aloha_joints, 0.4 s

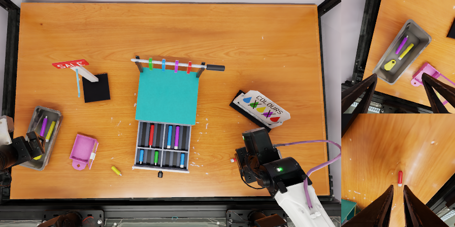R joints 16 82 45 -54 1 89, 205 -249 52, -1 -1 -100, -96 -28 1, 18. L joints 22 80 58 -56 0 0, 252 411 115, 18 8 -98, 38 -92 0, 88. Camera 298 -3 755, 8 -2 -100, 0 -100 2
[0.377, 1.395, 1.011, -0.983, -0.006, 0.003, 0.99, 0.272, 1.423, 0.792, -0.948, 0.012, 1.561, 0.20]

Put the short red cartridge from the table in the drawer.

[0.377, 1.395, 1.011, -0.983, -0.006, 0.003, 1.00, 0.249, 1.412, 0.752, -0.916, -0.002, 1.596, 0.20]
